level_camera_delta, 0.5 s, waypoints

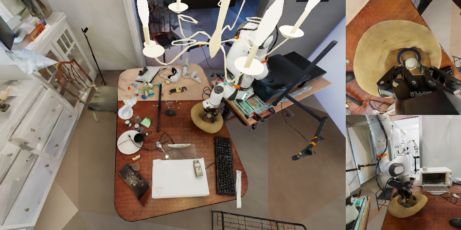R 333 1097 713, 2 100 1, 82 -1 -57, 43. Camera 1195, 0 84 55, 100 0 0

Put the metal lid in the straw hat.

R497530495499501502459
